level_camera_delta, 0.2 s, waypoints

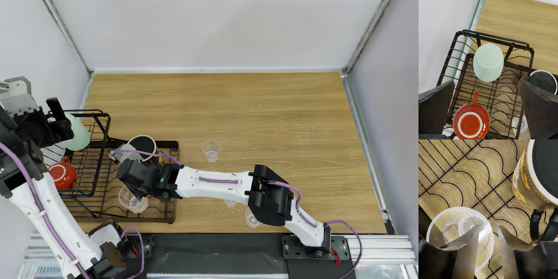R -243 853 342, -58 69 43, 64 6 76, 27. L -412 591 394, -22 47 85, 97 -1 26, 86. Camera 969, -2 86 51, 100 2 0

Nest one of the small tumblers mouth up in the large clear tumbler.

R530440480499500498499 L500499501501500501501
